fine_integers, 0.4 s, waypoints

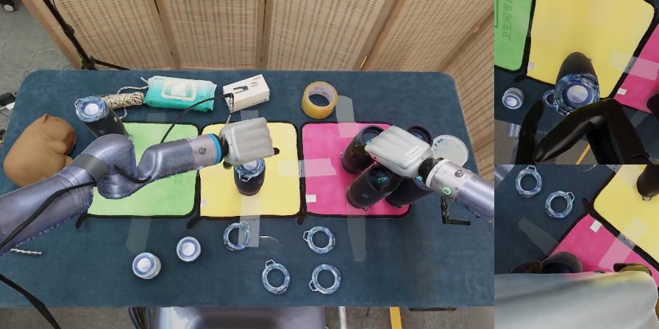R 468 -284 203, -18 21 -96, 76 65 0, 86, tips -11 81 134, -19 151 142, -27 81 91, -40 84 74, -56 80 64. L 493 -16 209, -13 -5 -99, 36 -93 0, 86, tips 21 76 136, 32 148 144, 34 79 85, 49 83 74, 61 81 59. Camera 229 -18 865, 35 1 -94, 3 -100 0
46839,-28361,20319,-12045,-26129,-1735,8583,-1083,8094,13363,-1914,15111,14231,-2655,8106,9064,-3991,8356,7438,-5593,7961,6446,49267,-1570,20859,30537,5702,-2163,8631,2136,7609,13585,3247,14836,14370,3390,7884,8489,4889,8261,7444,6111,8134,5898

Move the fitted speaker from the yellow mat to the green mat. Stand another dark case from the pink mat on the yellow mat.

46401,-32289,20029,-11908,-26374,-1601,9234,-1079,8128,13340,-1914,15107,14232,-2655,8106,9064,-3991,8356,7438,-5593,7961,6446,49242,-1618,20874,30551,5668,-2180,9316,2132,7642,13565,3256,14800,14373,3390,7884,8489,4889,8261,7444,6111,8134,5898
